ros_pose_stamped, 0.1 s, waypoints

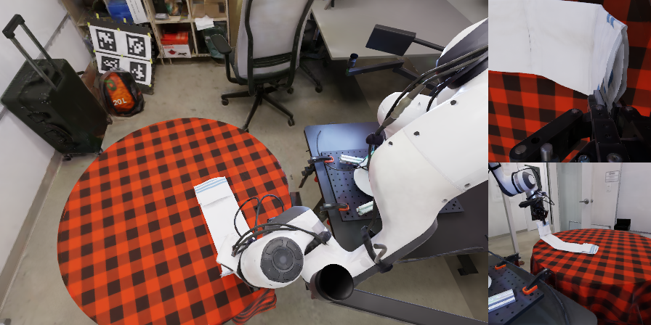R 528 280 159, 20 -13 -97, -30 94 -18, 8. Camera 528 390 896, -4 -53 -84, -100 8 0
pose: {position: {x: 0.5282, y: 0.2795, z: 0.1588}, orientation: {x: -0.159, y: 0.980, z: -0.079, w: 0.089}}
gripper: {position: 0.0079}

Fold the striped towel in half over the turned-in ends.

pose: {position: {x: 0.5474, y: 0.1860, z: 0.2290}, orientation: {x: -0.141, y: 0.984, z: 0.090, w: 0.055}}
gripper: {position: 0.0000}
